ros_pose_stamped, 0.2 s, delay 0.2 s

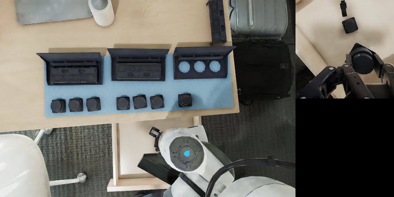R 429 121 -42, -1 0 -100, 68 73 -1, 40. Camera 525 199 793, 6 -6 -100, -24 -97 4
pose: {position: {x: 0.4286, y: 0.1209, z: -0.0422}, orientation: {x: -0.366, y: -0.930, z: 0.003, w: 0.001}}
gripper: {position: 0.0402}

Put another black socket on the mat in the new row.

pose: {position: {x: 0.4732, y: 0.0325, z: 0.0757}, orientation: {x: -0.487, y: -0.873, z: -0.002, w: 0.014}}
gripper: {position: 0.0000}
